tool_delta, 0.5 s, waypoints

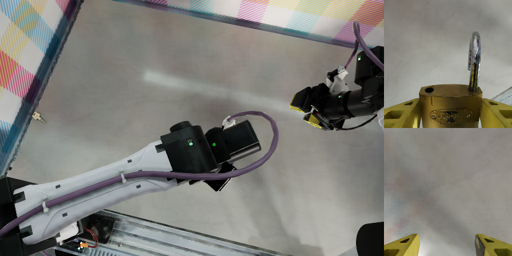R 286 600 210, -38 90 19, 78 43 -45, 46. L 55 582 67, 23 97 3, 72 -15 -68, 47. Camera 748, 1 96 27, 100 -1 0

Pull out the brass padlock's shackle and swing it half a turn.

R617601512457518511499 L508587617515487525455
